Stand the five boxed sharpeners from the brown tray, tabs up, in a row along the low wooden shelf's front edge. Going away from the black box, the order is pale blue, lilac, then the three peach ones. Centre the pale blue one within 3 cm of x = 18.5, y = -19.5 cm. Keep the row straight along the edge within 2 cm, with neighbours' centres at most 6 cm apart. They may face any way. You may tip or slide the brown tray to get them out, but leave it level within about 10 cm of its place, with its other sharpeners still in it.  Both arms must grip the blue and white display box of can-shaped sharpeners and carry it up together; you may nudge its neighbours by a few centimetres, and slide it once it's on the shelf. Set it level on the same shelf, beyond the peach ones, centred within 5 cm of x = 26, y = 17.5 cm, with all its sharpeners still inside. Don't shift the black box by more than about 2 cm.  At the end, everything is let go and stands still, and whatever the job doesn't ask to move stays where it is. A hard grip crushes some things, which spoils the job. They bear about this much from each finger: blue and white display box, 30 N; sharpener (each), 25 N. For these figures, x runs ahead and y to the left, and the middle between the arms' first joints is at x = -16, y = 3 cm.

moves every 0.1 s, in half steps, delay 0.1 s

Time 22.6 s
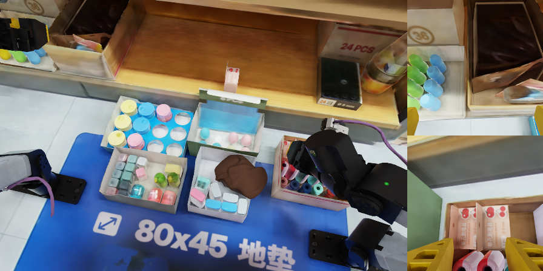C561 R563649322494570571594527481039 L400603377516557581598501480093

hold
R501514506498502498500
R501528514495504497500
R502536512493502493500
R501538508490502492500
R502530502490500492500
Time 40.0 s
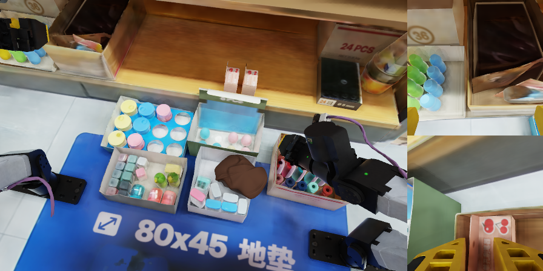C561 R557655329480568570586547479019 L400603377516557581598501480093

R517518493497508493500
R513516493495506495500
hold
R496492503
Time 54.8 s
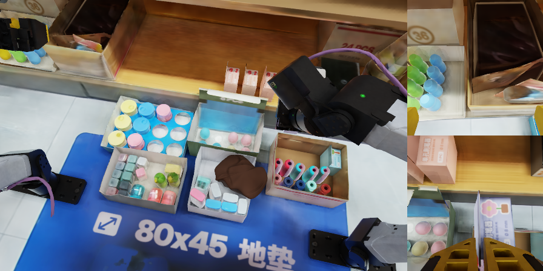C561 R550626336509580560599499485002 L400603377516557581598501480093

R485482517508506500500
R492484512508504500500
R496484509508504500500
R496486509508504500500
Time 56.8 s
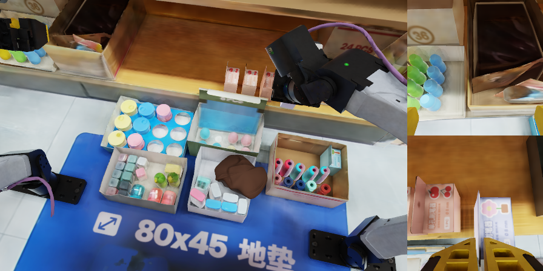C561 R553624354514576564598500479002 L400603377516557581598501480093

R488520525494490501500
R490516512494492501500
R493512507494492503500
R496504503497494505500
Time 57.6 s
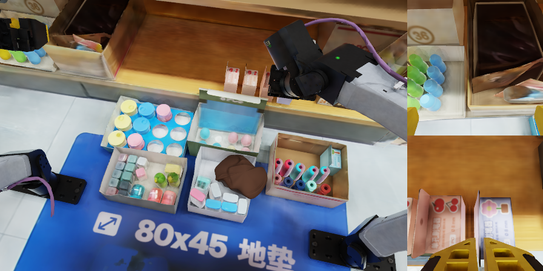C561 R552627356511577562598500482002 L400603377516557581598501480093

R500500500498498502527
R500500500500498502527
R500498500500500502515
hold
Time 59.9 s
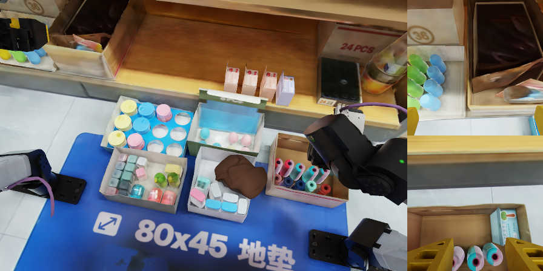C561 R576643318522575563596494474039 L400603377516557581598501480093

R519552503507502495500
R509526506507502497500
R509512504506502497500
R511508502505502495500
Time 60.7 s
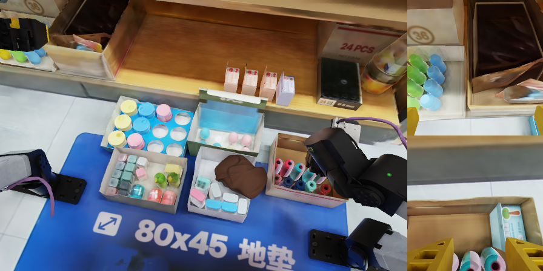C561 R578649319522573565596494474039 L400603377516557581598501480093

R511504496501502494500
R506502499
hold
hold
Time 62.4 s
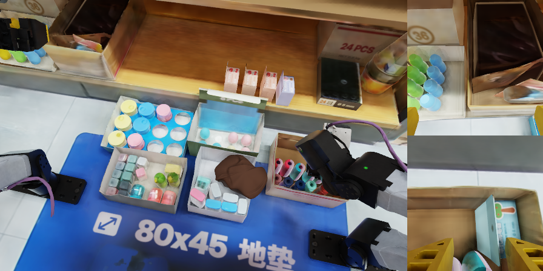C561 R581658320532575558595480474039 L400603377516557581598501480093

R494506499
R494506499
R494506499
R494502499
R496500501
hold
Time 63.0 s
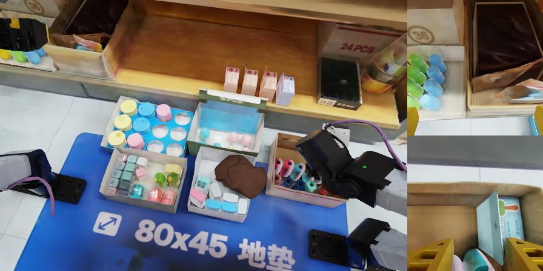C561 R581659319530577557595480475039 L400603377516557581598501480093

hold
R498496502
R498496502
R498496502
R498496502
R498496502
R498496502
R498496502502500500479
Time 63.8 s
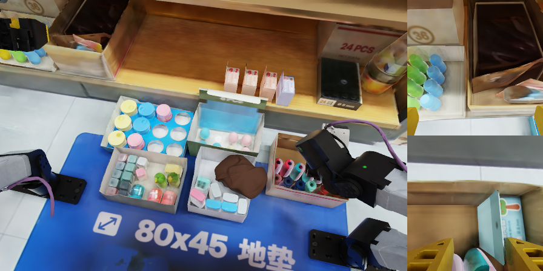C561 R581659319530577556595481476039 L400603377516557581598501480093

R498496502502500500479
R498496502502500500489
hold
hold
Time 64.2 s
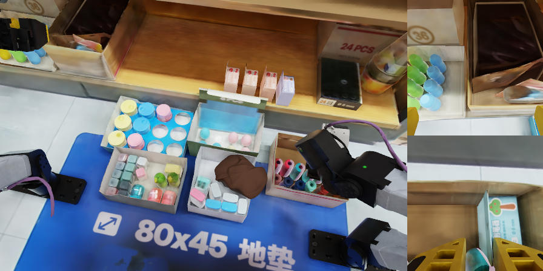C561 R581659319530577556595481476018 L400603377516557581598501480093

hold
R500498502502500500488
R502500500502500500488
R502500500502500500495
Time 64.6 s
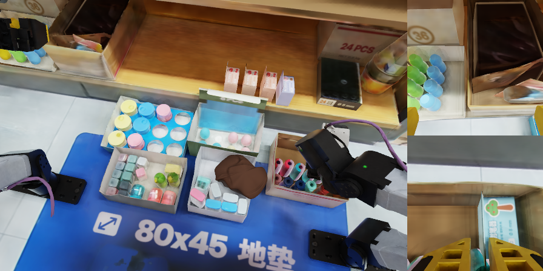C561 R581659319530577557595481475003 L400603377516557581598501480093

hold
hold
hold
R500484498501498508500
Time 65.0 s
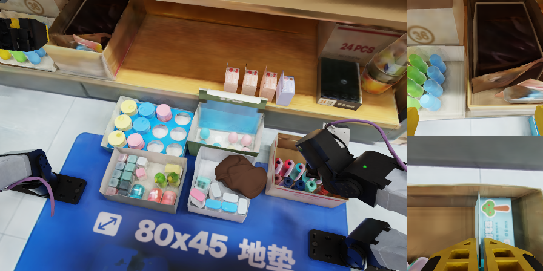C561 R581658320530576558595481475002 L400603377516557581598501480093

R499466496502494512500
R497442494500492512500
R498428490498492509500
R500416488494494503500
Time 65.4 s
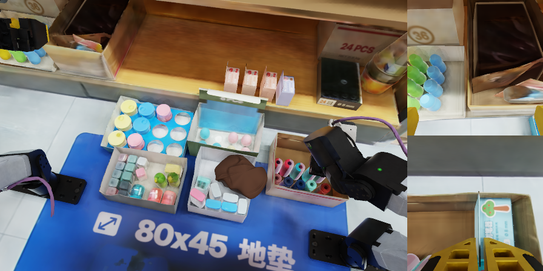C561 R580648321523575562597490476002 L400603377516557581598501480093

R503416481492496500500
R506410480491494506500
R507408482490490514500
R489426496491488516500
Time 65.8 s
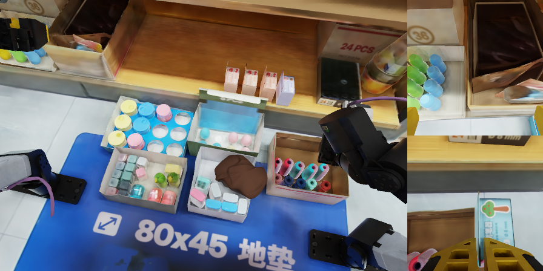C561 R579633322519574564597495477002 L400603377516557581598501480093

R468446512490486514500
R429478536487486508500
R405494559486490503500
R400502562488492502500
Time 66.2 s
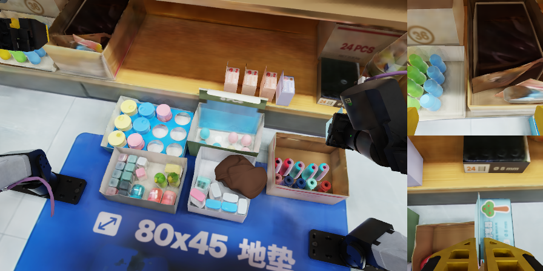C561 R570625329513577562598497482002 L400603377516557581598501480093

R409496558497498505500
R439486542503502507500
R457482533506502509500
R477488521505504505500
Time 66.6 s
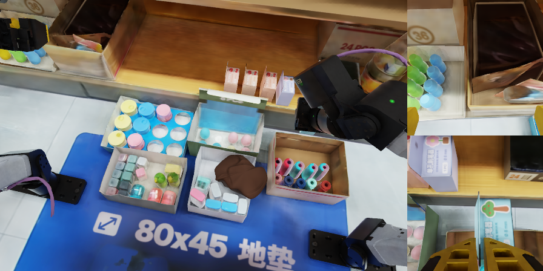C561 R561625335512579561599498484002 L400603377516557581598501480093

R486494511
R489496506
R491496506
R491496506
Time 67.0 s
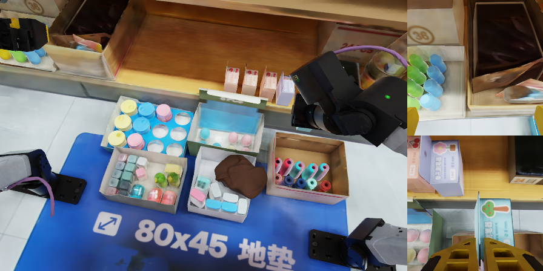C561 R560625335511579561598499483002 L400603377516557581598501480093

R493496505
R493496505
R497496505
R498498502
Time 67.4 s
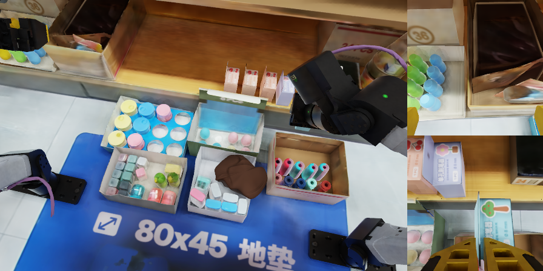C561 R560625336511578562598500482002 L400603377516557581598501480093

R498498502
hold
hold
hold
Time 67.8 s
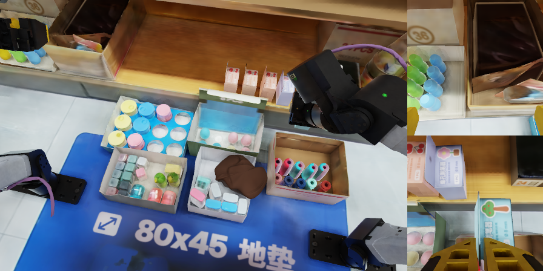C561 R560624336512578562598500482002 L400603377516557581598501480093

hold
R506500519
R511500539502498502500
R520502572
R526502595503498504500
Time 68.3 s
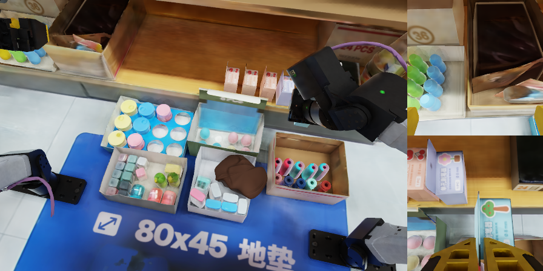C561 R561624341513577562598500480002 L400603377516557581598501480093

R517504590503494504500
R506506574503490504500
R494512544498486502500
R489518527494488503500
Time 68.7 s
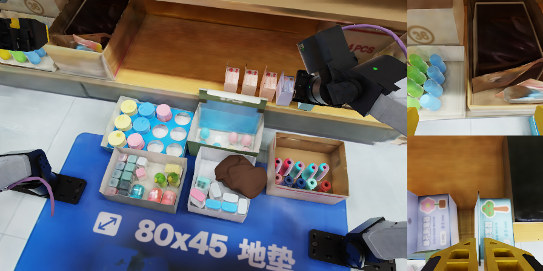C561 R565626353514577563598499479002 L400603377516557581598501480093

R490514514494490503500
R494510509494492503500
R497502507497494505500
R499502504497494505500
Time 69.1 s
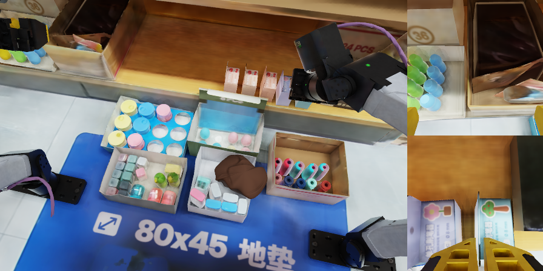C561 R564627354513577562598499481002 L400603377516557581598501480093

R501504504496496503500
R498504502498496502500
R498504502
hold
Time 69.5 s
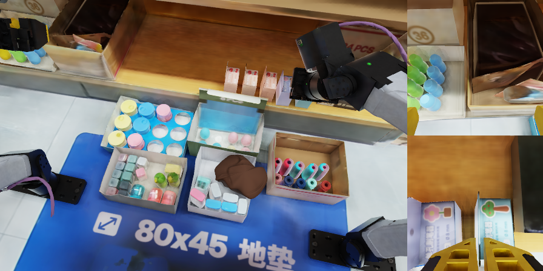C561 R564627355512578562598500482002 L400603377516557581598501480093

hold
hold
hold
R502504498
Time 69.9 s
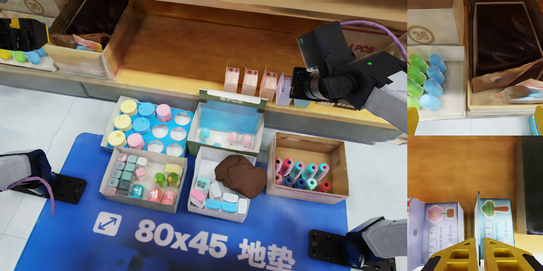C561 R563627355511578562598500483002 L400603377516557581598501480093

R502504498
R502504498498500500528
R502504498498500500528
R502504498498500500515
R502504498
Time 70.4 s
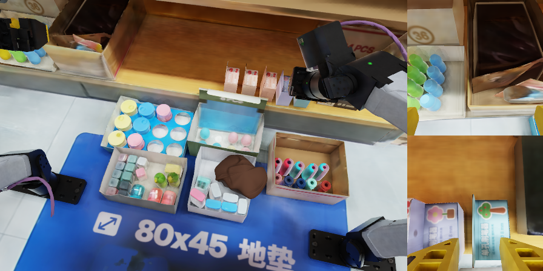C561 R563627355510578562598501483029 L400603377516557581598501480093

R502504498
R502504498
R503488495502500502500
R504474491507500503500
R506464489509500504500
R506456489513500506500
R503460471511500504500 L507508495498500500460
R499468453509500502500 L514516487494500499460
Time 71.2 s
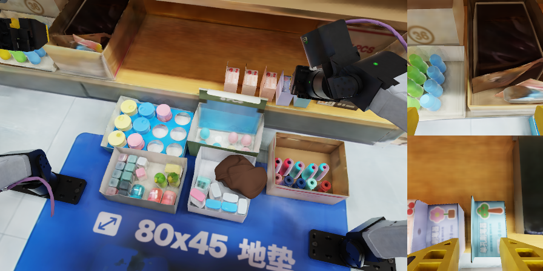C561 R564623354509575565598504483029 L400603377517557580598501479065

R487480421 L529540470487498498460
R475490391 L542562453479496496460
R441500393 L556590432469494496470
R419508407500510498500 L560604421462490495489
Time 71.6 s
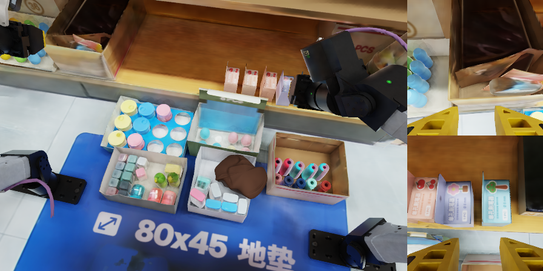C561 R556621342503574567599506489029 L409609372522561576597498474015

R397520442497514496500 L561616415457486496500
R388524468495518497500 L553620415455480498500
R383520496496522501500 L548618418457476498500
R381518506494522503500 L544616420459472500500
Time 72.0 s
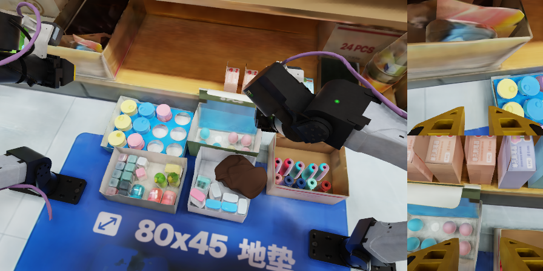C561 R531628335504578562599505488029 L426628356527577558595489470015

R382522512493522505500 L536610430462472501500
R382528510493518503500 L530604443465472500500
R387542505494514503500 L514602467476474504500
R392552500494510503500 L508598486489478504500
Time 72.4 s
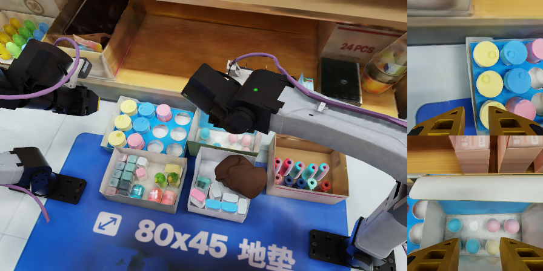C561 R511633339503580560598509482029 L433642347524586545596485476015

R412552496496508501500 L503572504498482500500
R426548496496506501500 L502550512504486499500
R450532493 L503522516507490497500
R466520490 L500512512506492501500
